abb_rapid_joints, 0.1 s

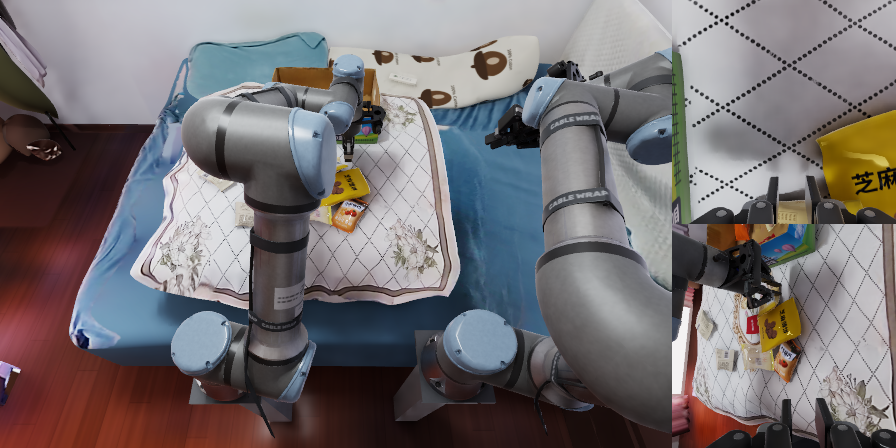R joints -108 -76 -112 -80 133 -13, 388 -330 330, 23 65 -73, 1 -75 -66, 20. L joints -104 -122 -90 -58 90 -284, 604 -26 50, 0 0 -100, -100 0 0, 21. Camera -192 -9 931, 53 2 -85, 0 -100 -2
T_ROB_R: MoveAbsJ [-107.8,-76.2,-112.4,-80.4,133.5,-13.4], vmax, fine, tool0;
T_ROB_R: g_MoveTo 20.2;
T_ROB_L: MoveAbsJ [-103.9,-121.7,-90.5,-57.9,90.2,-284.3], vmax, fine, tool0;
T_ROB_L: g_MoveTo 21.5;

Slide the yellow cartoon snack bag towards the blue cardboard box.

T_ROB_R: g_MoveTo 20.4;
T_ROB_L: MoveAbsJ [-103.9,-121.9,-90.5,-57.8,90.2,-284.3], vmax, fine, tool0;
T_ROB_L: g_MoveTo 21.9;
